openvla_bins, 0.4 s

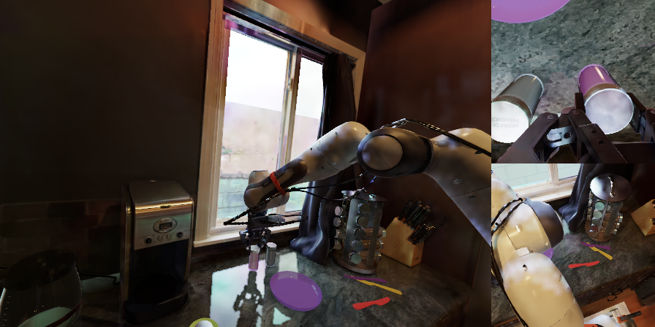R 36 372 826, -6 99 9, -93 -2 -38, 45. Camera 528, 8 -99 -10

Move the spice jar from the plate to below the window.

127 128 128 128 128 128 32
